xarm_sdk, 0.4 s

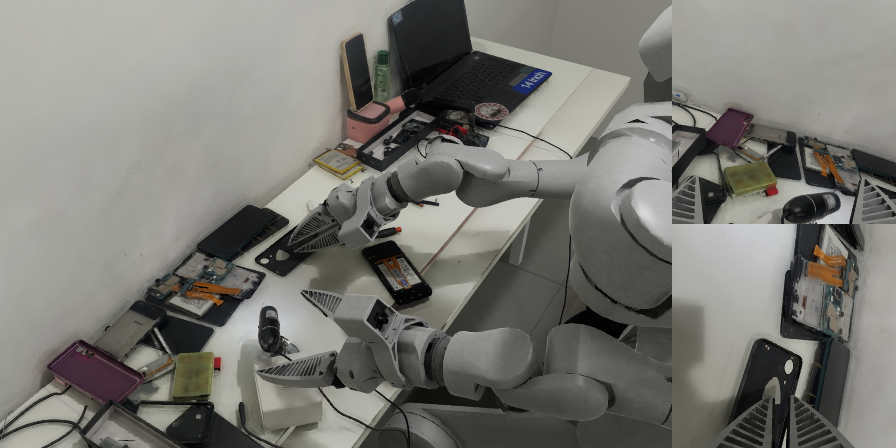R 558 -31 43, 72 26 -64, 61 22 76, 10. L 353 264 186, 93 1 -38, 12 -95 27, 119. Camera -79 780 926, 43 -64 -63, -83 -55 -1
right.set_servo_cartesian([558.0, -30.6, 43.1, 130.1, -0.2, 110.0])
right.set_gripper_position(72)
left.set_servo_cartesian([353.3, 264.3, 186.3, 144.1, -62.2, 39.7])
left.set_gripper_position(841)

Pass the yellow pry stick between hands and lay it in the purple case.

right.set_servo_cartesian([556.9, -36.4, 55.2, 134.3, -0.2, 110.9])
right.set_gripper_position(359)
